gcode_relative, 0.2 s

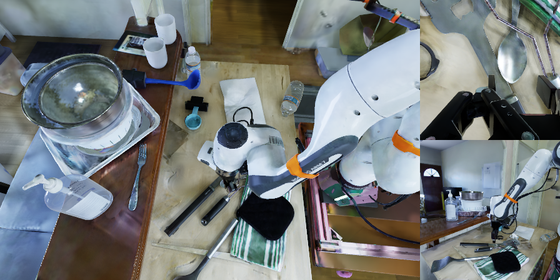R 445 60 60, -1 0 -100, -42 91 0, 53. Camera 475 308 862, 4 -45 -89, -100 -9 0

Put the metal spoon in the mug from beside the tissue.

G91 G1 X-0.2 Y-0.5 Z-0.3 A0.0 B0.0 C0.0 S53.3
